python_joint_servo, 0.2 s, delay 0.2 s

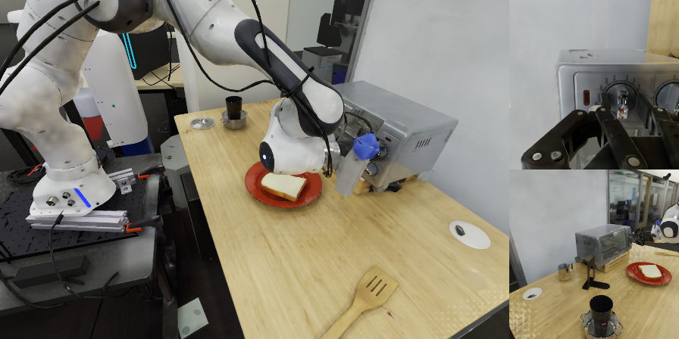R joints -14 43 -8 -92 140 137 121, 819 -225 176, 97 10 -20, -20 -3 -98, 34. Camera 351 -667 550, 20 76 -62, 97 -26 0
arm.servo_j([-0.237, 0.744, -0.139, -1.614, 2.448, 2.383, 2.119])
arm.gripper.move(0.034)

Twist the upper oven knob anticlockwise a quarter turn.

arm.servo_j([-0.236, 0.744, -0.141, -1.614, 2.448, 2.383, 2.119])
arm.gripper.move(0.000)
